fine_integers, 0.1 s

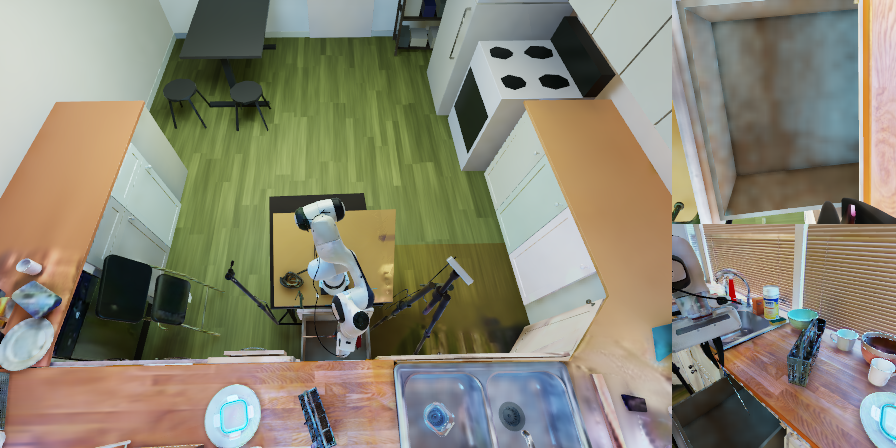R 334 -10 169, 0 -31 -95, 99 -16 5, 5. Camera 576 -22 1701, -48 3 -88, 7 100 0
33351,-1008,16891,22047,18689,-2991,466

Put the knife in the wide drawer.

31565,1307,12449,20815,19229,-4038,0
